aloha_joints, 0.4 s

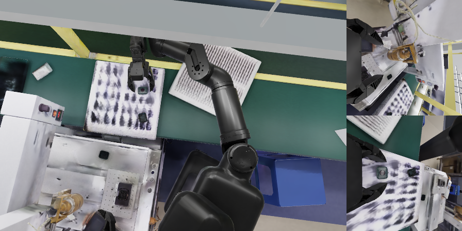R joints 92 -129 -64 -48 -42 -43 86, 452 -339 62, -27 49 -83, 87 49 0, 68. L joints 4 48 21 -154 127 62 79, 358 211 208, 79 -17 -60, -19 -98 2, 94. Camera 193 -147 1158, 7 -14 -99, -89 -45 0
[0.063, 0.831, 0.359, -2.694, 2.218, 1.086, 1.372, 1.00, 1.605, -2.244, -1.125, -0.839, -0.735, -0.757, 1.498, 0.73]

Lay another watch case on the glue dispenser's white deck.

[0.063, 0.831, 0.359, -2.694, 2.218, 1.086, 1.372, 1.00, 1.620, -2.254, -1.126, -0.821, -0.734, -0.767, 1.491, 0.30]
